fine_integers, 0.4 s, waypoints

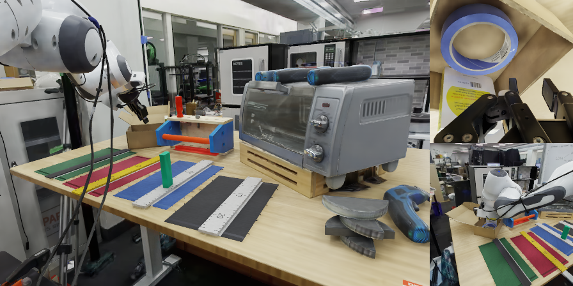R 785 463 99, 51 8 -86, 24 94 23, 30. Camera -16 -410 305, 81 52 -28, 53 -85 -5
78484,46256,9884,3963,25857,2270,3049

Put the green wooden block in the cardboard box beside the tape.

74617,41956,15072,4167,26091,1901,4775
